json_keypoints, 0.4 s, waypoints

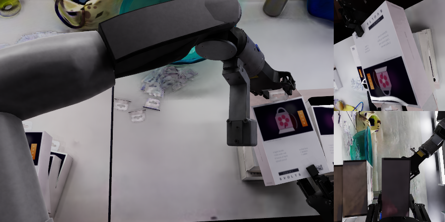R 223 -199 204, 90 42 12, -10 -6 99, 48. L 389 -155 247, -2 -62 -78, 21 76 -61, 39. Camera 124 95 803, 38 -3 -92, -5 -100 1
{"right": {"points": [114.8, -250.2, 190.1, 226.0, -197.2, 170.3, 219.1, -201.4, 238.0]}, "left": {"points": [392.1, -80.1, 340.8, 395.2, -132.5, 228.9, 383.1, -177.3, 265.1]}}

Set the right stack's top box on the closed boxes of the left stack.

{"right": {"points": [123.4, -259.6, 193.9, 228.1, -199.6, 197.0, 225.3, -201.6, 222.3]}, "left": {"points": [397.9, -61.7, 358.9, 400.6, -122.2, 252.1, 384.4, -158.9, 285.1]}}
